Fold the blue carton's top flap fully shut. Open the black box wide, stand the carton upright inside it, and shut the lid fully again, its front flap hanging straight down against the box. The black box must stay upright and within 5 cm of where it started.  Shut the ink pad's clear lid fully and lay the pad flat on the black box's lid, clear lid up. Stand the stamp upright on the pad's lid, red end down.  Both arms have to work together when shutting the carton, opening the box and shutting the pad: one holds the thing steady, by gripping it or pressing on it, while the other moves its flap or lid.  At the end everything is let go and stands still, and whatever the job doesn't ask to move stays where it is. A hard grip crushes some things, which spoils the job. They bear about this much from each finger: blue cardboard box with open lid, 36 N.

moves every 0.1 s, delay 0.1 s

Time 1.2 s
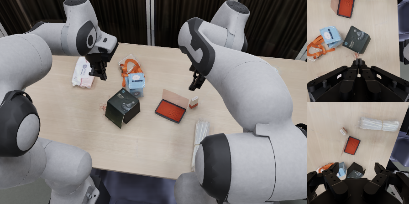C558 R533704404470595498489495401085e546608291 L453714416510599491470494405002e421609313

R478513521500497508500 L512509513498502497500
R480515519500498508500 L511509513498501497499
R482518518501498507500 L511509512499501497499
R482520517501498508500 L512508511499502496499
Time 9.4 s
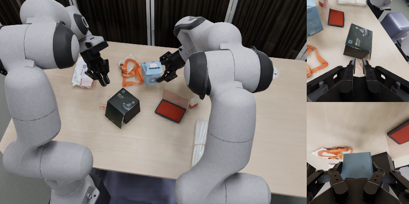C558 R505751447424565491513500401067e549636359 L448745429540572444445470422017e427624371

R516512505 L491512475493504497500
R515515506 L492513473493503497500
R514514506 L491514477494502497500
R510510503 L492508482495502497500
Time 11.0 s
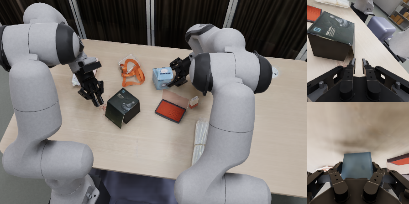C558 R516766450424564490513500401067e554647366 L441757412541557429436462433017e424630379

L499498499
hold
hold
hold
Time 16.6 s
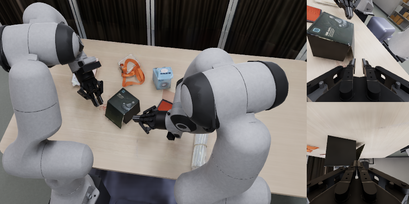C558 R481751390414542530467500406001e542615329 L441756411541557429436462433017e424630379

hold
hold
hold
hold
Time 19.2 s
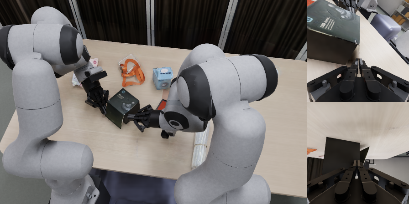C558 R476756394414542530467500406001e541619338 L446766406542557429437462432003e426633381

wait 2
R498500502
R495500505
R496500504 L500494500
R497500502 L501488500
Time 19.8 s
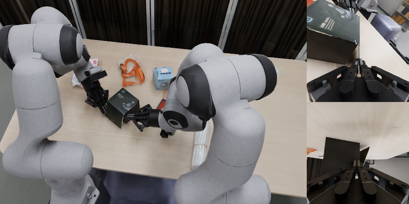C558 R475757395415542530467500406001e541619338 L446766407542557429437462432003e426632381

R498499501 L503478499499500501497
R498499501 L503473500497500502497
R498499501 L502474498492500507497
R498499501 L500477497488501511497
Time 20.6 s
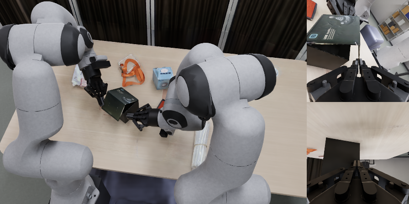C558 R474756395415542530467500406001e541620339 L446749407530547417449434444003e428631380

L505479501486500511497
L506479502486501511497
L507480504485501512497
L508480505486500512497
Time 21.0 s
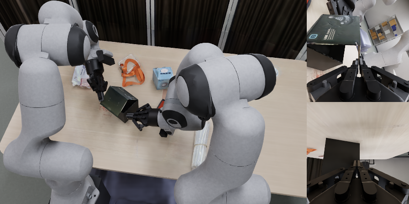C558 R474756395414542530467500406001e540620339 L447740408522534409464416460003e431636384

L508482506487500510497
L508485505489500508497
R506499494 L506492503494500504497
R512497489 L504497501
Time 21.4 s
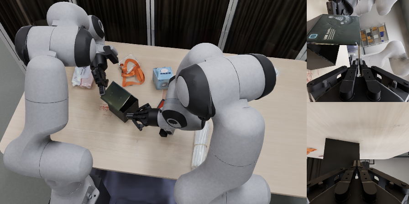C558 R474756395414542530467500406001e541618336 L449734410518521404477406475003e433642388

R510482487 L501499499
R505470489
R499464490
R492483501
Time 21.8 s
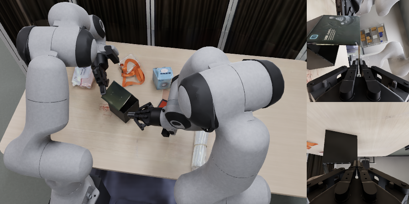C558 R476747393414541531467500406001e540615330 L449734410518521404477406475003e433642389

R487501511
R489509512
R493507509
R494501506
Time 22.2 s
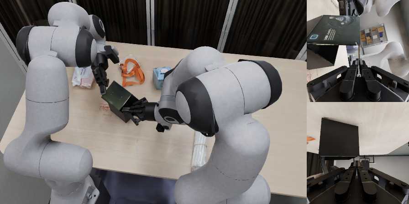C558 R471745397414541530467500406001e539615328 L450733410518521404477406475003e433642388

R492502508
R493504506
R498504504
R501506501
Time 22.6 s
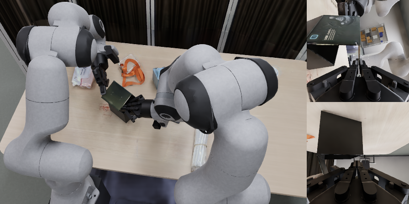C558 R467745400414541530467500406001e538615330 L450733410518521404477406475003e433642388

R502509498
R503511498
R503510499
R503508499
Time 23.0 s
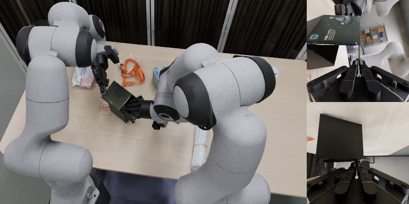C558 R467748400414541530467500406001e538617333 L449734410518521404477406475003e433642388

R504507498
R504507498
R504507498
R504507498
R504506498
R504506498
R504506498
R504506498
R504506498
R504506498
R504506498
R504506498
R504506498
R504506498 L503500503500500500540
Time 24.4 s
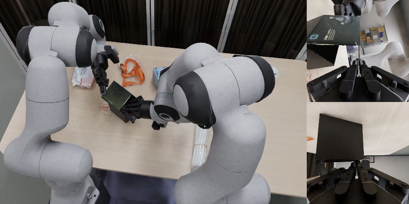C558 R467748400414541530467500406001e538617334 L449734410518521404477406475003e434642389

R504506498 L506500506500500500540
R504507498 L509497508500499499540
R504506497 L508496509501499499540
R504506497 L508491508502499500540
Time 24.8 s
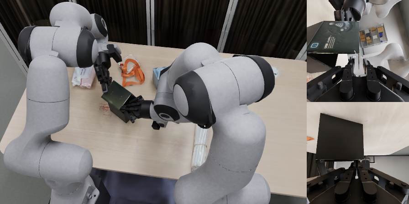C558 R467748400414541530467500406001e538617334 L453732411518521404476406475027e434642389

R504506497 L510488506502499500540
R504506497 L511485505502499499540
R504506497 L510487505502499498537
R504506497 L512489512504499497529
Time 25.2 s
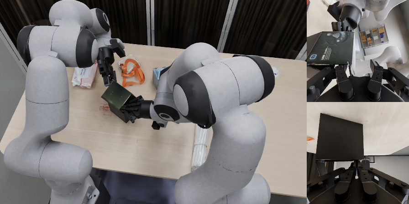C558 R467748400414541530467500406001e538617334 L458726413520523405474407473064e435640387

R504506497 L516488518506500496521
R504506497 L519494524509500493512
R504506497 L519500525511500491500
R504506496 L510505517507499495500
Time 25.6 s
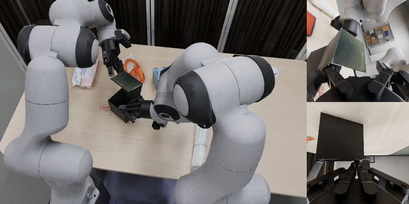C558 R467748401414541530467500406001e538617334 L465723420522530407466413464085e435640387

R504506496 L507508514504499497500
R504506496 L508511514504499497500
R504506496 L509512516504500497500
R504506496 L506507511503500498500
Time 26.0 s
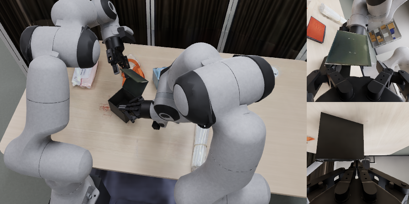C558 R467748401414541530467500406001e538617334 L470726425524535409462418458085e436642388

R504506496 L503507510
R504506496 L502508508
R504506496 L502508508
R504506496 L502508507
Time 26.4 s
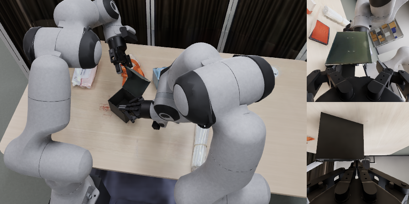C558 R467748401414541530467500406001e538617334 L472729428525536410460419457085e437645390

R504506496 L502506507
R504506496 L502506507
R504506496 L502507507
R504506496 L500505506
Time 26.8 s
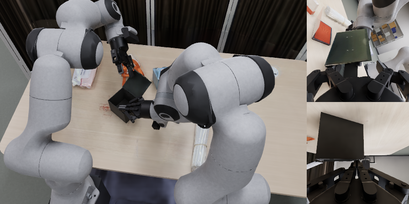C558 R467748401414541530467500406001e538617334 L474731429525536410460419457085e437647391

R504506496 L499502504
R504506496 L498500503
R504506496 L498501503
R504506496 L498501503
R504506496 L498501503
R504506496 L499501502
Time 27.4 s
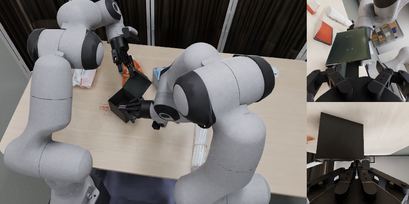C558 R467748401414541530467500406001e538617334 L474731430525536410461419457085e437648392

R504506496
R504506496
R504506496
R504506496
R504506496
R504506496
R504494496 L489496506
R505483495 L479491512
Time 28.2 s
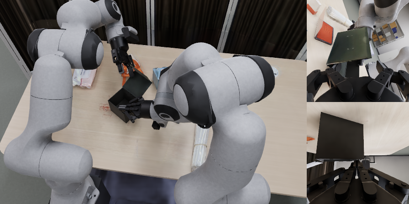C558 R467748401414541531467500406001e538616331 L473731431525537410461419456085e436649393

R517479490499498496540 L473493515499498500460
R528482486499497494540 L476499513499497502460
R524493490499499496540 L488503506499498502460
R524498498499498494540 L495502498499496503460
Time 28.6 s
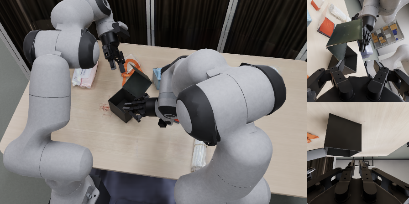C558 R475741397416547529468501405021e539612321 L463730436527536411464418456064e433650394

R529502501499495489540 L496502493499493505460
R530500504499496489540 L495503492500492504460
R528497504499496490540 L494503491500492504460
R531503503498495487537 L495504490499491505463
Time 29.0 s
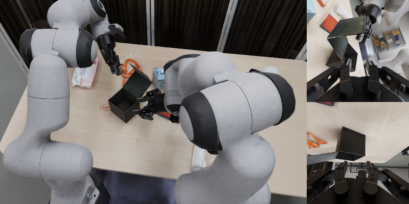C558 R485742398422559523475505403056e540610316 L461731434533538414475415453028e432647392

R527500506498497490529 L496504491499493503472
R524498510498496490520 L495504491499492504481
R526502512498494487512 L495503492499491506489
R523500514499497489500 L496502492500493504500
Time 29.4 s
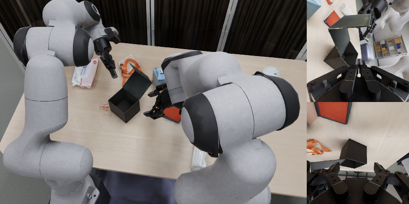C558 R497742402433573517482507402085e541610315 L459733431541539417487413453002e430642389

R519500515498497491500 L496503491500493504500
R522503517498495487500 L496505492499492505500
R519500520498496489500 L495504492499493504499
R516500521498497490500 L495503492500493504499
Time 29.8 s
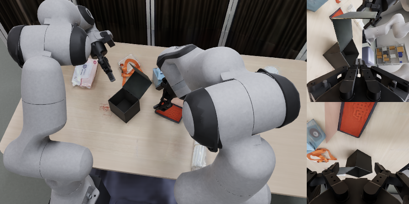C558 R505742411444582513488507401085e542611318 L456735428546541421497412453002e429638385

R518503522498495488500 L497503492500491505499
R516500523499496489500 L496503491500492504499
R513500524498497489500 L494504490499492504499
R514502525498496486500 L495504491499491506499
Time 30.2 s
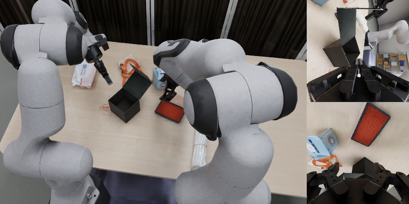C558 R510742418455589509494507400085e543612324 L454736425551543426508412454002e428634382

R509501523499497489500 L497503492500493504499
R505502524499496490500 L495502491500493504499
R506503526498495487500 L495504491499491505499
R503500524498497489500 L496505492499493504499
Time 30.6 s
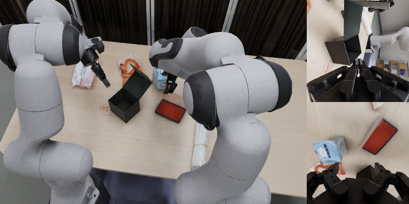C558 R513743430473596505503506400085e543616331 L452739422557547432522412457002e427630378

R498502522498497490500 L496503491500493504499
R499501522499497489500 L497503494499493505499
R495501526499497489500 L495503491500493504499
R498501514499498494500 L497502494500496502499
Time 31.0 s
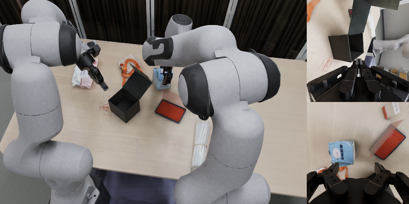C558 R511744439484599502508504400085e541619338 L450740420560550437530413460002e427627375

R503501509499499495500 L500501497500497502499
R501499509499499494500 L500501497499497502499
R496499513499499494500 L498502495500496502499
R498501511499499495500 L498501495500497501499
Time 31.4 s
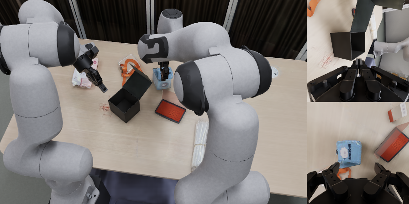C558 R509744445493600501511501401085e539623343 L448741418561551440535414462002e426625373

R503500508500499496500 L499500496500497501499
R502499506500499496500 L500500498
R500500505500499497500 L499501497500498501499
R500500506499499497500 L500501497500498501499
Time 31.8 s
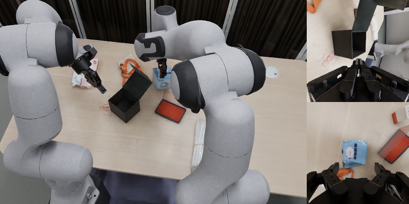C558 R509744448497600500513501401085e538625346 L448741418562552442537415464002e426624372

R502500507499500497500 L500501497500498501499
R502499504 L500499498
hold
R503499499
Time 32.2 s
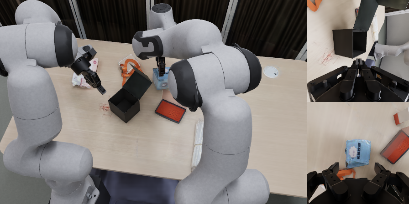C558 R508745450499600500513500401085e537626348 L448741417563553443539415464002e425624371

R504499499
R503499499
R502499499
hold
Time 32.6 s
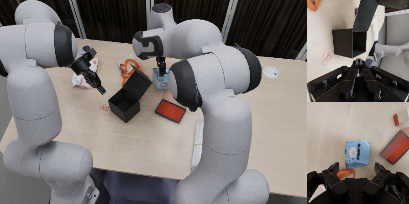C558 R509744450500600500513500401085e537627348 L448741417563553443539415464002e425624371

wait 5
R505509501
R509515502
R510518503
R506512503
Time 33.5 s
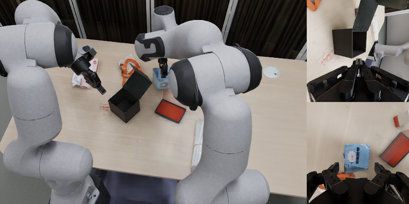C558 R512748450500600499512499401085e537627349 L448741417563553443539415464002e425624371

R501508502
R500508501
R500510501
R500509501
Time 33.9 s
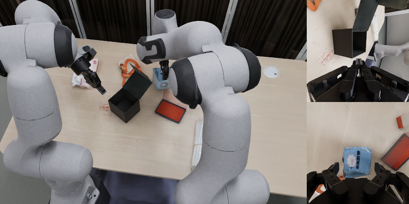C558 R513752450500600499513499401085e537629351 L448741417563553443539415464002e425624371

R500507502
R500507502
R500507502
R500504501501499500474
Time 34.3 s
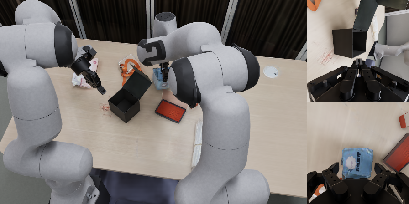C558 R513755450500600499513499401085e537630352 L448741417563553443539415464002e425624371

R500502501501499500474
R500501501500500500477
R500500501500500500486
R500500501500500500490
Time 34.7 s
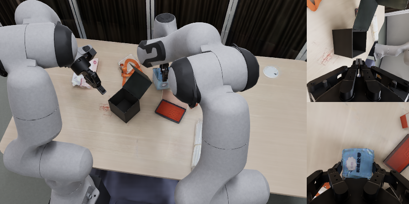C558 R513755450500600500513500401069e537630352 L448741417563553443539415464002e425624371

R499501501500500500490
R499501501500500500490
R498488501
R498476502
R489469504500503500490
R480472507499506500490
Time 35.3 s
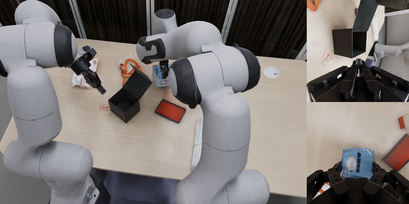C558 R512749451500600500512500401069e537629351 L448741417563553443539415464002e425624371

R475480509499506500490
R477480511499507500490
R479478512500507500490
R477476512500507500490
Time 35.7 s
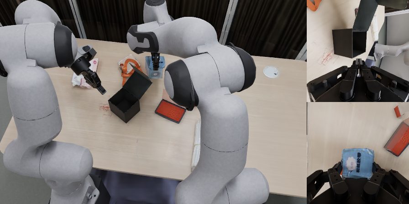C558 R502738456500600500502500400069e534629350 L448741417563553443539415464002e425624371

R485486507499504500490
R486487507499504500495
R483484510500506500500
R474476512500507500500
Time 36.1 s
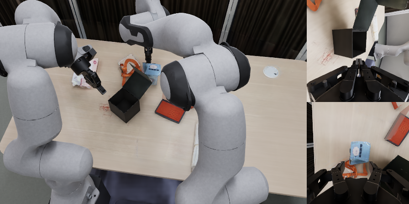C558 R494731460499600501494501400059e532630351 L448741417563553443539415464002e425624371

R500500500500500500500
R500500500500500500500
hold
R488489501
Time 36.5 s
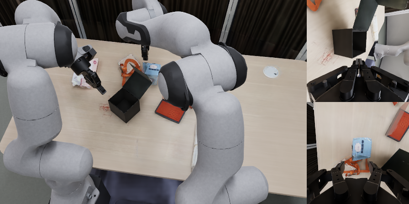C558 R492729462499600501491501400059e531631352 L448741417563553443539415464002e425624371

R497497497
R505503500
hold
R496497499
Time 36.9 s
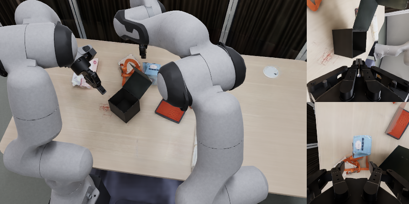C558 R491728461499600501491501400059e530631352 L448741417563553443539415464002e425624371

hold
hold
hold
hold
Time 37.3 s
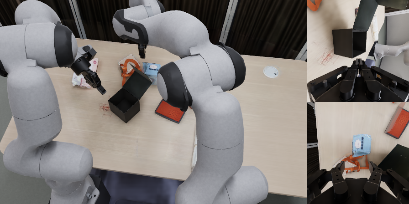C558 R491728461500600501491500400059e530631352 L448741417563553443539415464002e425624371

hold
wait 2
R505513497500499500526
R510526494500499500526
R513534494500499500523
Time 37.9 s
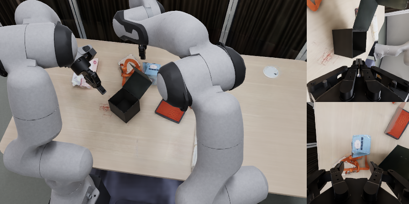C558 R493733460500600500492500400071e530632352 L448741417563553443539415464002e425624371

R513532495500499500514
R511526495500499500505
R510524495
R507518496
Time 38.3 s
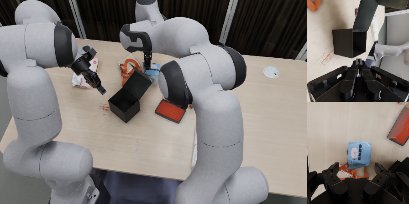C558 R497745457500600499493499400085e531633354 L448741417563553443539415464002e425624371

R505515497501499500500
R504512498
R504512499
R503509500
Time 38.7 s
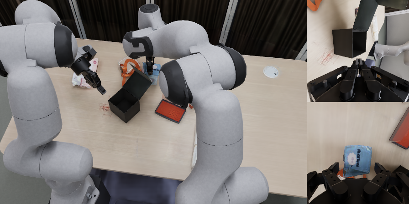C558 R499751456500600500494500400085e532634355 L448741417563553443539415464002e425624371

R501507500
R501507500
R500508500
R500508500
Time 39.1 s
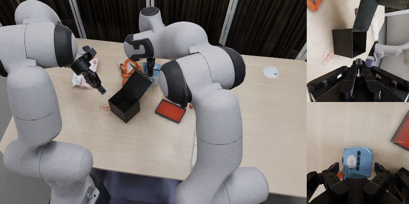C558 R499754456500600500494500400085e531635356 L448741417563553443539415464002e425624371

R501505500
R501503500500500500474
R501501500500500500474
R500501500500500500477
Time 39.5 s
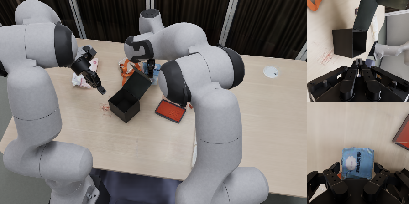C558 R499756456500600500494500400073e531636357 L448741417563553443539415464002e425624371

R500500500500500500486
R500501500500500500489
R500501500500500500490
R500488500500500500490
R500475500
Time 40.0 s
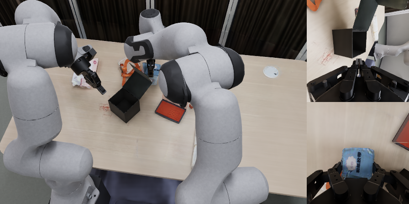C558 R499755456500600500494500400069e531635356 L448741417563553443539415464002e425624371

R500463499500502500490
R500461498500504500490
R500469499500505500490
R500469499499505500490
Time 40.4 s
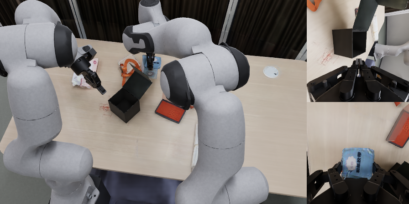C558 R499741457500600500491500400069e532631352 L448741417563553443539415464002e425624371

R500467499499505500490
R500464499500504500490
R500464498500505500490
R500466498500505500490
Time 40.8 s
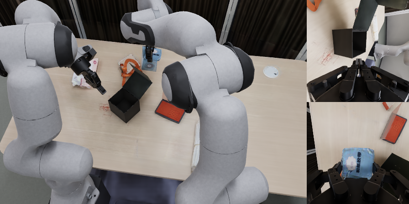C558 R499726457500600500483500401069e533627347 L448741417563553443539415464002e425624371

R500466499500505500490
R500465499500505501490
R500465499499505500490
R500465499499505500490
